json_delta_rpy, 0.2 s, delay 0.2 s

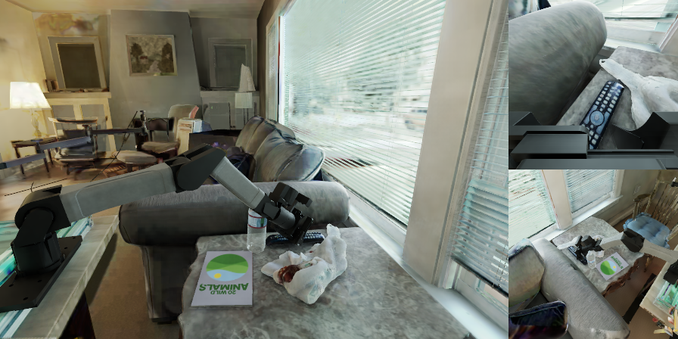R 613 239 20, 67 42 -61, 43 -89 -14, 74. Camera 281 -484 504, 25 93 -28, 97 -26 0

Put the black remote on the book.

{"arm": {"position": {"x": 2.5, "y": -10.2, "z": 3.1}, "rotation": {"roll": -2.3, "pitch": -0.1, "yaw": -2.1}}}
